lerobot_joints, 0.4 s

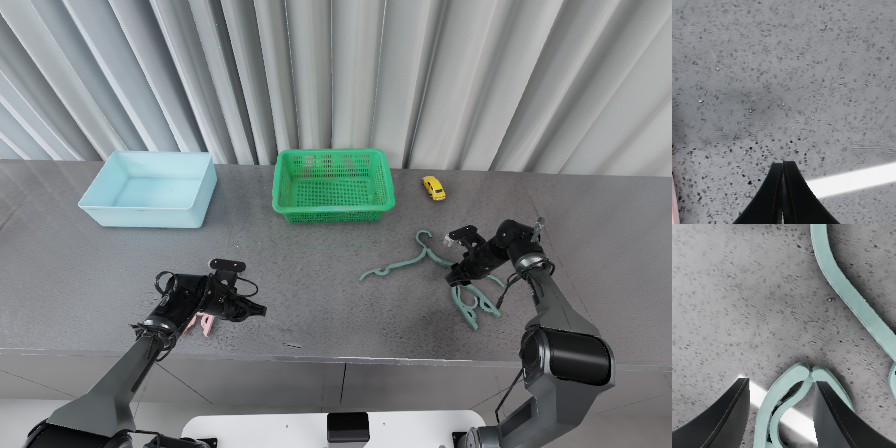R joints -10 103 -80 13 69 -40, 360 -317 52, 12 19 -97, 44 -89 -12, 37. L joints -14 80 -54 -7 54 2, 279 220 64, 25 -14 -96, -19 -98 9, 0. Camera -47 16 788, 63 -3 -78, -2 -100 2
{"right_j1.pos": -10.1, "right_j2.pos": 103.1, "right_j3.pos": -79.7, "right_j4.pos": 13.1, "right_j5.pos": 68.7, "right_j6.pos": -39.7, "right_grip.pos": 38, "left_j1.pos": -13.6, "left_j2.pos": 80.2, "left_j3.pos": -54.3, "left_j4.pos": -6.7, "left_j5.pos": 54.0, "left_j6.pos": 1.5, "left_grip.pos": 0}

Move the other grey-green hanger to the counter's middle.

{"right_j1.pos": -3.9, "right_j2.pos": 98.1, "right_j3.pos": -72.2, "right_j4.pos": 0.2, "right_j5.pos": 67.8, "right_j6.pos": -1.1, "right_grip.pos": 39, "left_j1.pos": -13.6, "left_j2.pos": 80.2, "left_j3.pos": -54.3, "left_j4.pos": -6.7, "left_j5.pos": 54.0, "left_j6.pos": 1.5, "left_grip.pos": 0}
